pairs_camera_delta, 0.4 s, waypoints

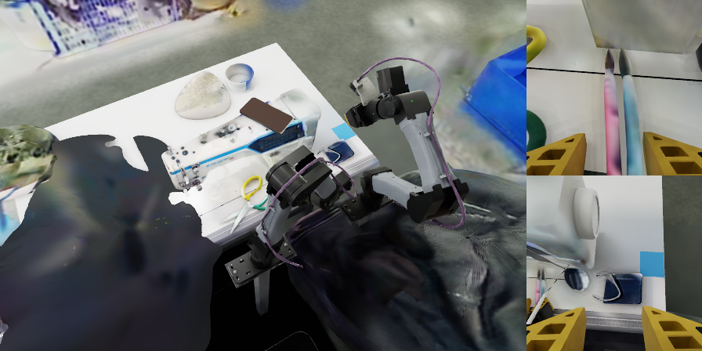R 279 -187 1096, -36 -6 93, 83 -47 29, 36. L 107 40 1252, -46 -20 87, 81 -50 31, 36. Camera 1100, 0 -52 -85

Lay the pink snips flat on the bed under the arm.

R: position x=+0 y=+0 z=+0 rotation rx=-0.1 ry=+0.0 rz=+0.1 grip=+1 | L: position x=+11 y=-1 z=-1 rotation rx=+4.4 ry=-3.5 rz=+0.4 grip=-26
